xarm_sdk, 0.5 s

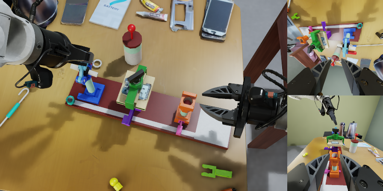R 389 -76 157, 17 95 -24, 98 -18 0, 28. L 440 216 230, 38 -40 -84, 28 91 -31, 39. Camera 92 42 834, 40 4 -91, 11 -99 0
right.set_servo_cartesian([389.3, -76.2, 157.2, 178.8, -75.9, 80.9])
right.set_gripper_position(270)
left.set_servo_cartesian([440.1, 215.9, 229.7, -159.7, 27.0, 172.7])
left.set_gripper_position(369)

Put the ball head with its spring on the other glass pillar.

right.set_servo_cartesian([389.3, -76.4, 157.6, 178.9, -75.9, 80.8])
right.set_gripper_position(269)
left.set_servo_cartesian([440.1, 290.1, 193.3, -166.1, 25.4, 160.3])
left.set_gripper_position(376)
